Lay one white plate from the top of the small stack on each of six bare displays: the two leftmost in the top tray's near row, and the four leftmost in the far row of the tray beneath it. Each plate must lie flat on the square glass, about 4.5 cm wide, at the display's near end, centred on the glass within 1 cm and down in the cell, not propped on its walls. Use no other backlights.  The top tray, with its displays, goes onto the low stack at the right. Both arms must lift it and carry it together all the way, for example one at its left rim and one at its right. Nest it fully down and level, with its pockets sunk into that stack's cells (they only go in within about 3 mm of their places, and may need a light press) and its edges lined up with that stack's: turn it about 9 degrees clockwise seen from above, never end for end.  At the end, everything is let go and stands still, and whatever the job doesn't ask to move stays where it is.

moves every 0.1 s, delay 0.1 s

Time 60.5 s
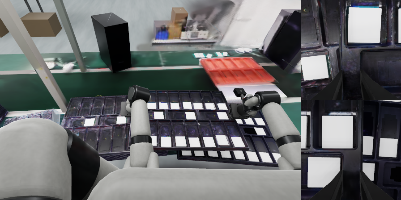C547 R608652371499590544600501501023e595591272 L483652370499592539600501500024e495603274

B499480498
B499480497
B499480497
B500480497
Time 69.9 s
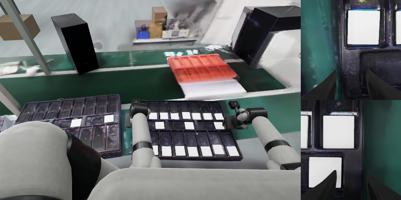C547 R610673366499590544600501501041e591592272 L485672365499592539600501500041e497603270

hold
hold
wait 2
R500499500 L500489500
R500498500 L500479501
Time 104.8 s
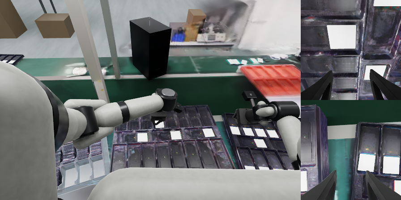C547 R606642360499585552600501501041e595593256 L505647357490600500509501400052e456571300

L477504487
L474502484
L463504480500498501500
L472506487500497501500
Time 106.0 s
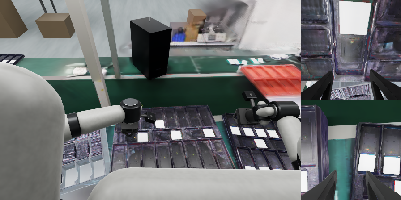C547 R606642360499585552600501501041e595593256 L474648342491600499513500401052e428566285

L476504487
L476501486501499499500
L464502482
L474504486
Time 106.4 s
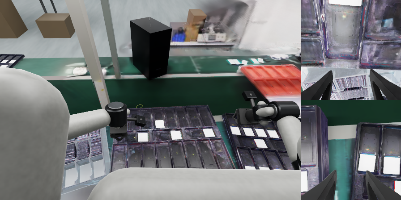C547 R606642360499585552600501501041e595593256 L464648337491600500515501401052e421563279

L477504485
L477501486500499499500
L464501482
L474503487
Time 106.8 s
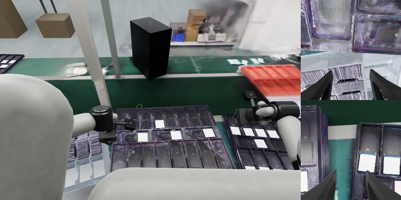C547 R606642360499585552600501501041e595593256 L452649331491600499517501401052e414559271

L477503485
L477502485501499499500
L463502481
L475503486
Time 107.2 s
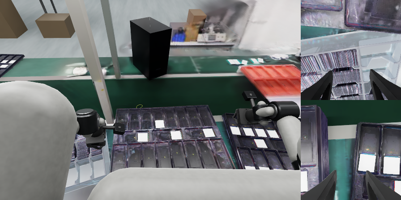C547 R606642360499585552600501501041e595593256 L444649327491600500518501402052e410553266

L478502486499499501500
L476501486
L464501482500498501500
L474501487
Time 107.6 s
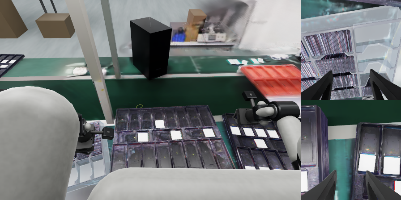C547 R606642360499585552600501501041e595593256 L434649321491600499519501402052e407546262

L477501488
L474501486501499499500
L463501482
L472500488
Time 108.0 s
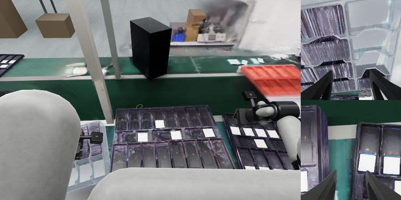C547 R606642360499585552600501501041e595593256 L424650316492600499520501402052e406539260

L477500488500498501500
L475501486
L464502481
L474502484
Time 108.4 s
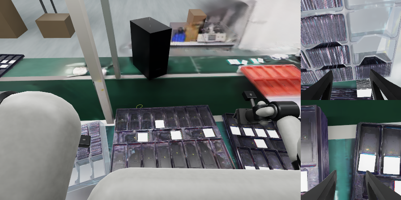C547 R606642360499585552600501501041e595593256 L414649312491600500521501402052e406533258

L479502485499498500500
L476502484
L464502479500497501500
L475501485
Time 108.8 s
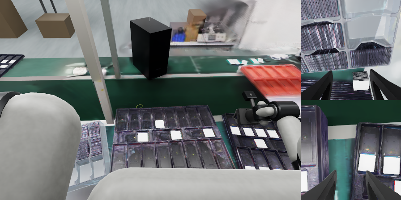C547 R606642360499585552600501501041e595593256 L403650307491600499523501403052e406528257

L479501487
L476502485
L464502478499498500500
L476501484
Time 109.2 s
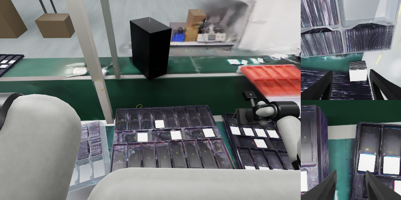C547 R606642360499585552600501501041e595593256 L391650301491600499525501403052e406526256

L480505487
L478509486501499499500
L472510482
L482507488
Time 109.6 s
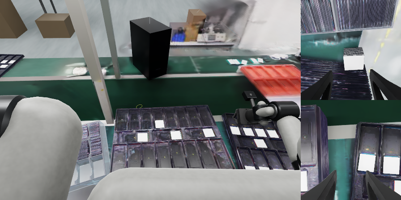C547 R606642360499585552600501501041e595593256 L382651296491600498526501403052e406526256

L492512494
L497517498500499499500
L499518499
L499514498
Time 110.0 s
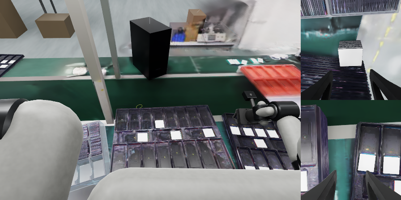C547 R606642360499585552600501501041e595593256 L377656294491600498528500404052e406531256

L499511498
L498508499
L500508500
L501509500
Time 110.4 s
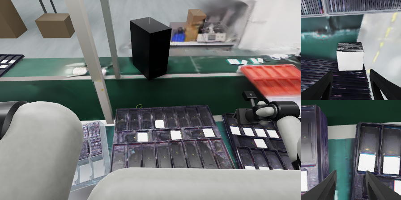C547 R606642360499585552600501501041e595593256 L377659293491600498528500404052e405534257

L502510499
L501509499
L500505499
L500502500
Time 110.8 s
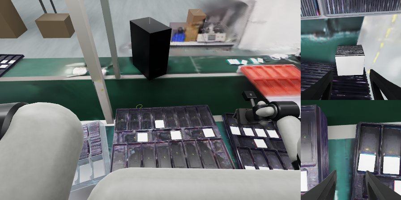C547 R606642360499585552600501501041e595593256 L377662293491600498528500404052e405536257

hold
hold
L501506500501500500507
L500510501501500500507
L501511500
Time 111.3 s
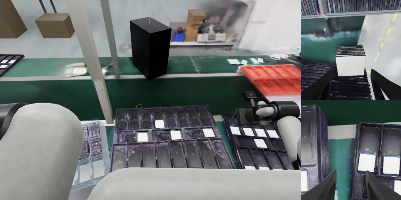C547 R606642360499585552600501501041e595593256 L376663293491600498528500404056e405537257

L502509500
L501508500
L501509500
L501506500
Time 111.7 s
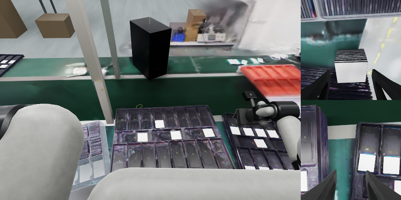C547 R606642360499585552600501501041e595593256 L376666293491600498528501404058e405541257

L502506499
L500505500
L500504499
L501503499
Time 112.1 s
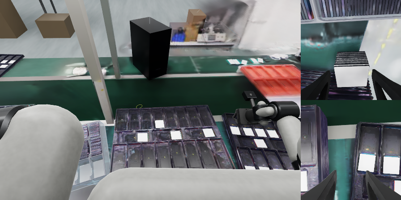C547 R606642360499585552600501501041e595593256 L377668294491600498528501404058e405543257

hold
hold
hold
hold
L501500500500500500485
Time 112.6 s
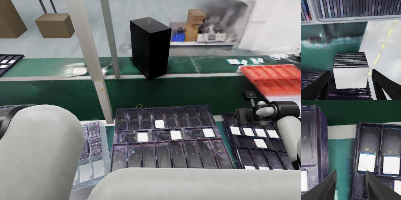C547 R606642360499585552600501501041e595593256 L377669293491600498528501404058e405543257

L500500500500500500485
L500500500500500500492
hold
hold
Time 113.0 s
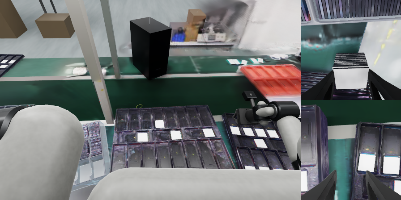C547 R606642360499585552600501501041e595593256 L377669293491600498528501404046e405542257

hold
L500500500500500500507
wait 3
L500489500
L501478500
L507462505
L511451511
L520463518501501501500
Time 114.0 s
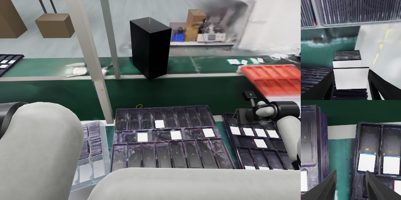C547 R606642360499585552600501501041e595593256 L381660294492600498527500404046e405535257

L524481519
L532494516499501500500
L525498508
L522498511500501500500
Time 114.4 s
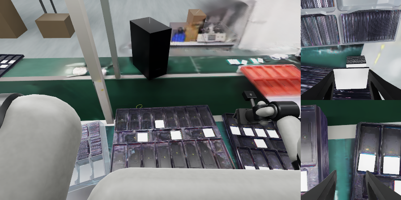C547 R606642360499585552600501501041e595593256 L391653301492600499526501403046e406528256

L524498513499501501500
L535498517
L527499513
L523499513500502499500
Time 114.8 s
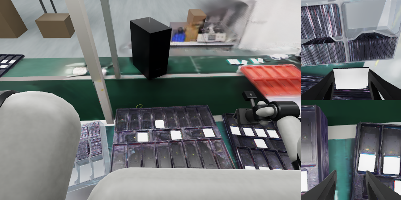C547 R606642360499585552600501501041e595593256 L401653306491600499524501403046e406530257

L525498514
L533498519
L527499515
L523498514500502500500
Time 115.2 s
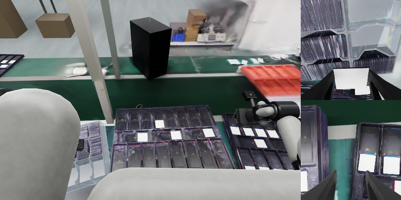C547 R606642360499585552600501501041e595593256 L412653312492600499522501403046e406535259

L525497515
L535497521501502499500
L528498515
L524497514
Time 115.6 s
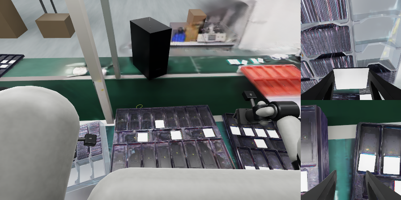C547 R606642360499585552600501501041e595593256 L421653317491600499520501402046e406540261

L525497516499501501500
L535497521
L528498514
L526498511500502499500e504518504
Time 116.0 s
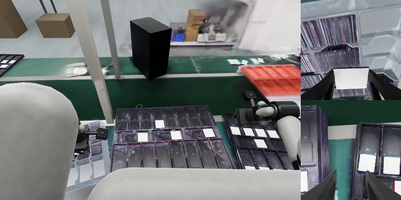C547 R606642360499585552600501501041e595593256 L431652324491600500519501402046e408547264

L526499512e506521507
L536500516
L528501509
L523498513500502500500
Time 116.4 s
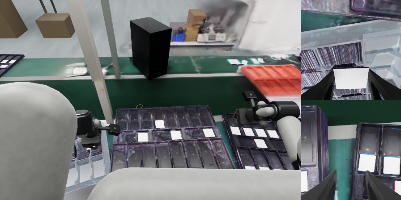C547 R606642360499585552600501501041e595593256 L442652329491600500517501402046e411555267

L524498515
L536498518
L527497513500502498500
L524497513
